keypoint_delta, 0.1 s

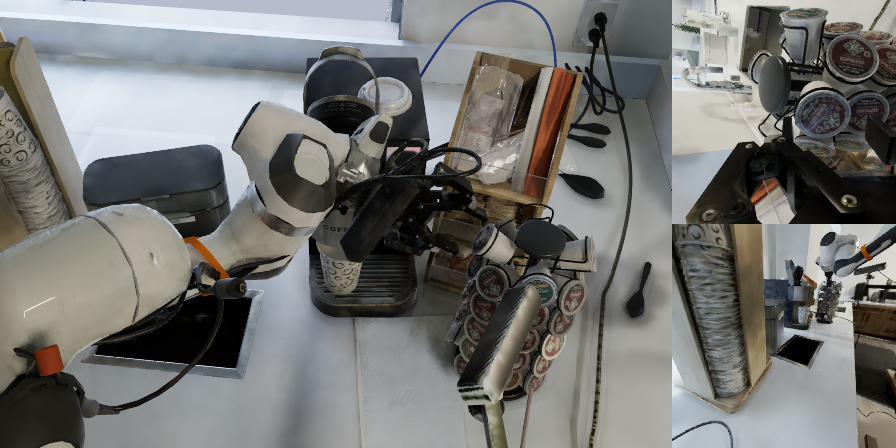R 184 710 621, 87 49 -8, -50 85 -16, 64. Camera 1039, 0 75 67, 100 0 0

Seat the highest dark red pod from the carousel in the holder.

R510503501502497497496504495
